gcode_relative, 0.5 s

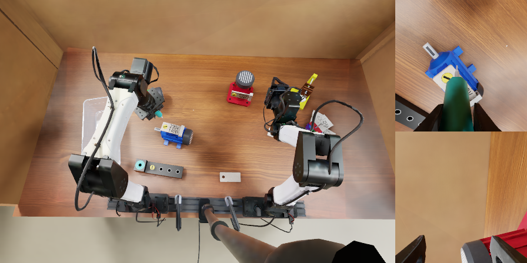R 477 -263 166, 97 4 -24, -25 5 -97, 53. L 315 198 212, 17 -11 -98, 65 -73 19, 22. Camera -37 23 930, 36 2 -93, 4 -100 -1

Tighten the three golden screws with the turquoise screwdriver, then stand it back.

T1 G91 G1 X0.0 Y0.0 Z0.0 A0.0 B0.0 C0.0 S54.0
T2 G91 G1 X9.6 Y29.3 Z-4.9 A-6.2 B-13.4 C14.3 S0.0
